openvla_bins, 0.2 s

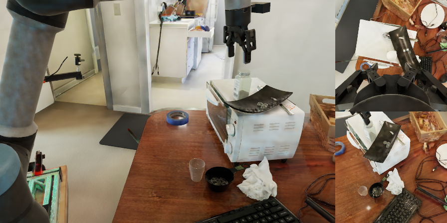R 235 -177 754, 17 86 49, 30 43 -85, 85. Camera 542, -1 -89 -45

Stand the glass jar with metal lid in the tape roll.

132 134 133 128 128 128 221
